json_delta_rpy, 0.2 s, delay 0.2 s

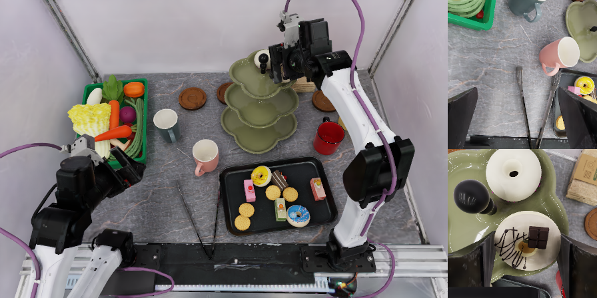R 478 -158 284, 74 32 -59, 39 -92 -1, 65. L 176 267 230, 83 -8 -55, 22 -87 45, 92. Camera -167 -26 940, 50 5 -86, 2 -100 -5

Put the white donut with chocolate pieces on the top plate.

{"right": {"position": {"x": 0.3, "y": 0.1, "z": 0.2}, "rotation": {"roll": 0.0, "pitch": -0.2, "yaw": 0.1}, "grip": 0.96}}
